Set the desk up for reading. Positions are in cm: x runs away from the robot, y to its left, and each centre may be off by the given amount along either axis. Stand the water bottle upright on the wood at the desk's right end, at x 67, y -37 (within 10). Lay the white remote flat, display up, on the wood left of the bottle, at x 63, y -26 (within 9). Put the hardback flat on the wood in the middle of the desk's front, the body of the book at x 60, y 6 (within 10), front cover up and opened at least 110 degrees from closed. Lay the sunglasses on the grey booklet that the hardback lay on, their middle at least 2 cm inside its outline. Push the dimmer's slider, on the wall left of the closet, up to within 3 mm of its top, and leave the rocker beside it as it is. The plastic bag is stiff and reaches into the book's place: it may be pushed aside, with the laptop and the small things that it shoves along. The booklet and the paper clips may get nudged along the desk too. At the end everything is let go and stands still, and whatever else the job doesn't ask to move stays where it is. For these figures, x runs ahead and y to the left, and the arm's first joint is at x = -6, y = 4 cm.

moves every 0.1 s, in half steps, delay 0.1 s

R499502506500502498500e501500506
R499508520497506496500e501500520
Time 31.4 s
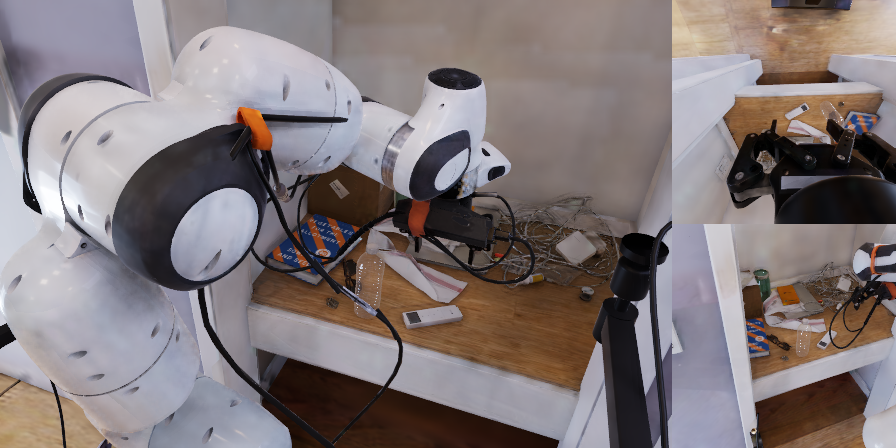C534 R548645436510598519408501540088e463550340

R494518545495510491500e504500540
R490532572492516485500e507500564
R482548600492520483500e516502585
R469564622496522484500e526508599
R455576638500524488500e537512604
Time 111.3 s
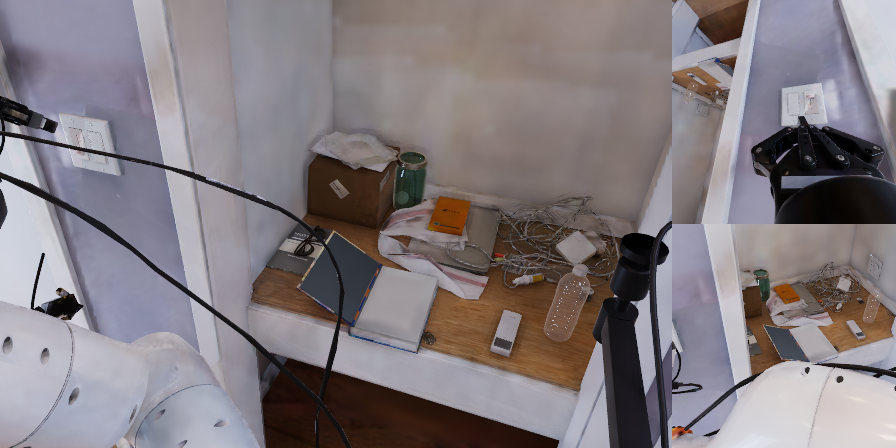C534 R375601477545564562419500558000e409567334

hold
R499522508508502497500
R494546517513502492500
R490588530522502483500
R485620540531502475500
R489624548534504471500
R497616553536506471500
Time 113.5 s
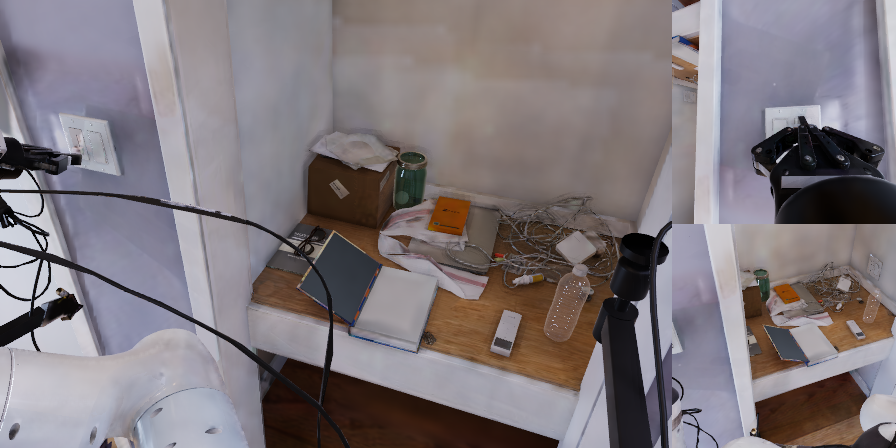C534 R375624492552541575418498558000e391585335

R499452508
R499458506495504497500
R501464504495504497500
R500472502494504497500
R500478502494504497500
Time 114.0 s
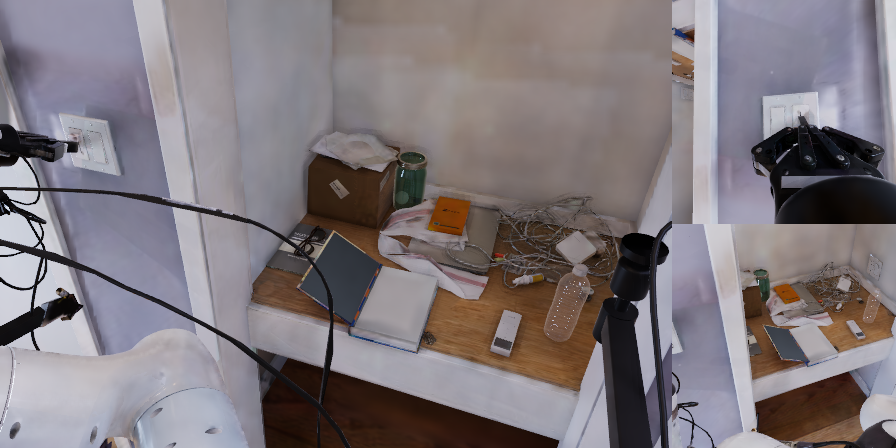C534 R374618492552540576418498557000e392584335

R494488485495504497500
R487496467495504497500
R476484443488504502540
R471474425483504506540
R470466417475504512540
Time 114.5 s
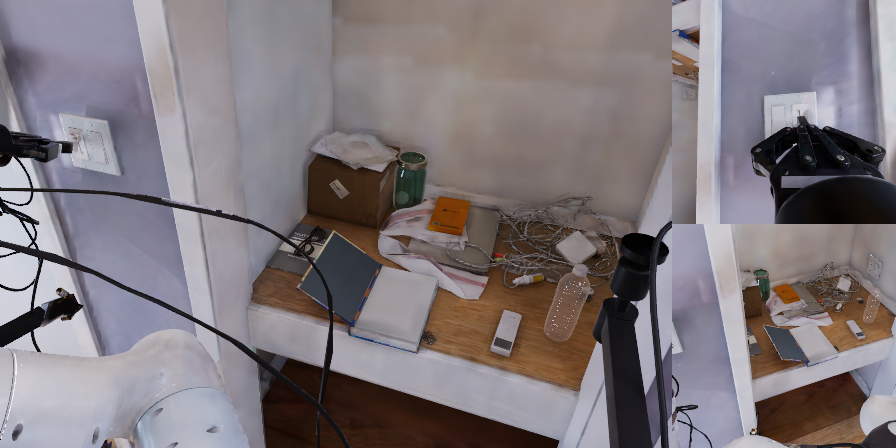C534 R372616487552541575418498558011e394583333

R473462421470502516540
R479468436470502516540
R485478452474502514540
R492492471479502509540
R496502482482502504540
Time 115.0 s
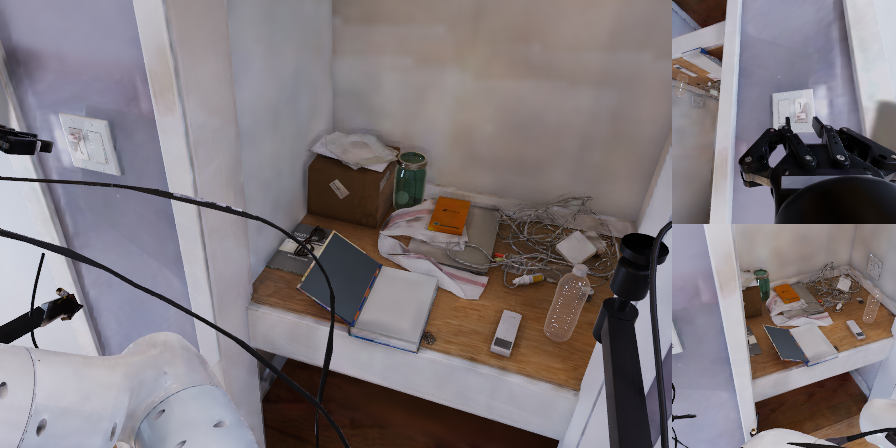C534 R368609477548552570418497558058e400576328

R498506488486502502534
R496508488488502500526
R496508488490502499517
R496508488490502499509
R495504493492502499500
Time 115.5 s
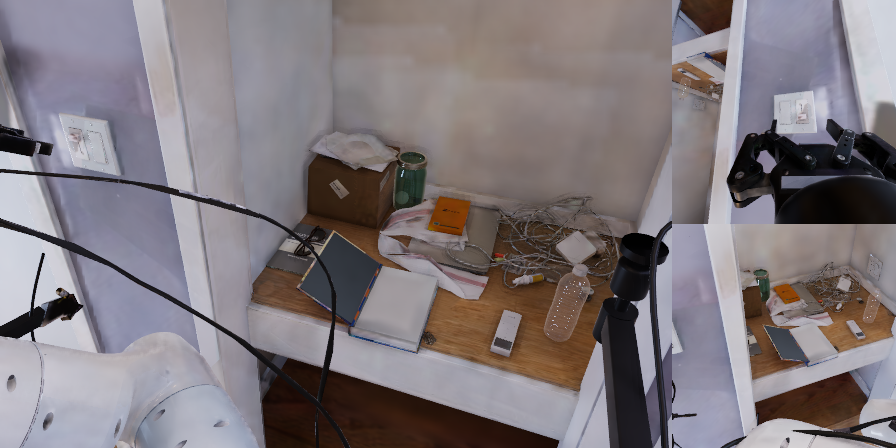C534 R368609476548555569419499558088e401575329

R495502497
hold
R499500506
R501500508
R503500506
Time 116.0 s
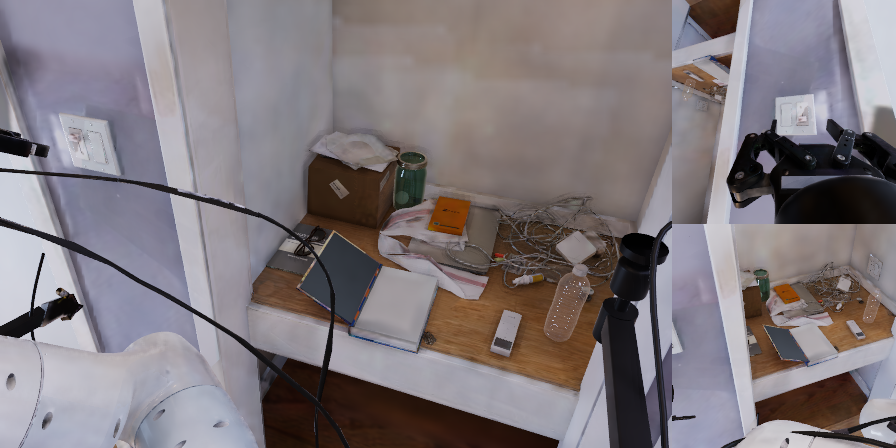C534 R367610475549556567419501559088e401575330

hold
hold
hold
hold
hold
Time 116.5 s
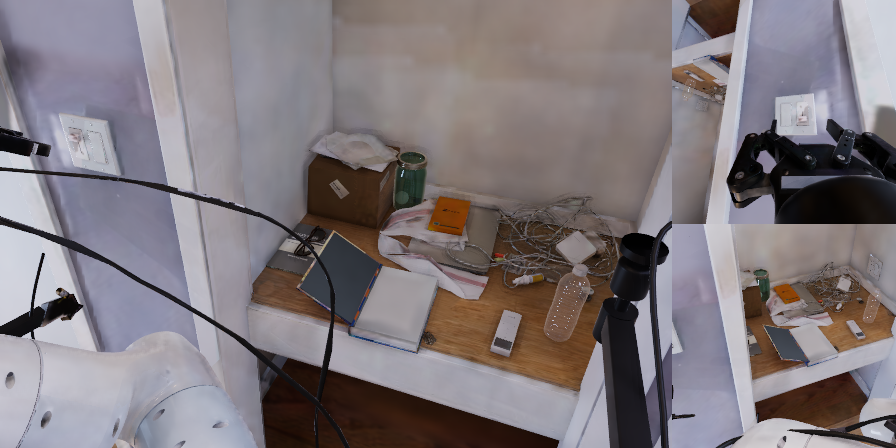C534 R367610475549556567419501559088e401575330

hold
hold
hold
hold
hold
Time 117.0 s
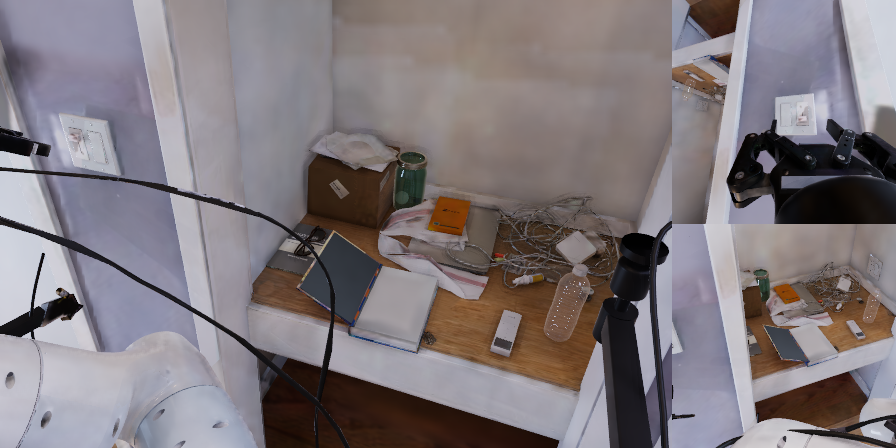C534 R367610475549556567419501559088e401575330

hold
hold
hold
hold
hold
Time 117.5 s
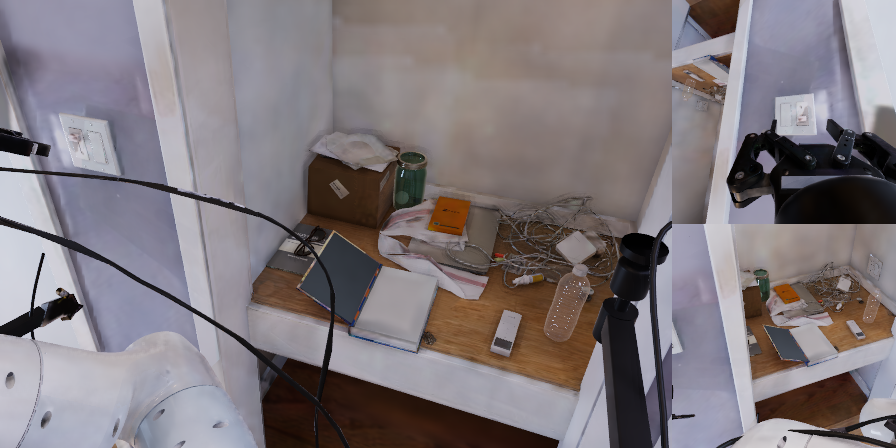C534 R367610475549556567419501559088e401575330

done
